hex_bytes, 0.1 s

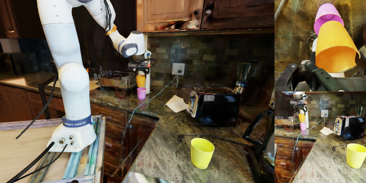R 28 239 1048, 10 90 42, -98 0 22, 73. Camera 422, 0 32 95, 100 0 0

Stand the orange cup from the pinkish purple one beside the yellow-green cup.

803805806800800800A18
